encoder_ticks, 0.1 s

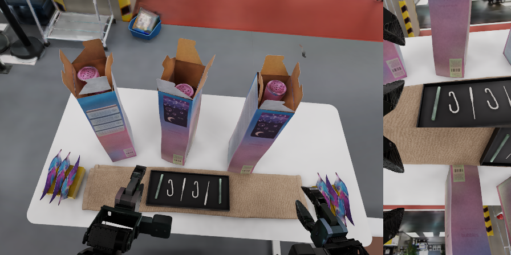R joints 61 -47 -28 -135 36 10 11, 374 -372 171, 87 13 -48, 48 -2 88, 57. L joints -21 46 -71 -136 -76 65 -54, 430 112 154, 78 -15 -61, -60 13 -79, 58. Camera 156 2 937, 50 -5 -86, -1 -100 5
2743,1515,1731,510,2456,2161,2170,57,1805,2568,1240,503,1181,2790,1436,58

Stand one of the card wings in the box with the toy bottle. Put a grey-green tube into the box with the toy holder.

2811,1479,1657,535,2544,2111,2185,47,1723,2603,1211,523,1182,2663,1348,49
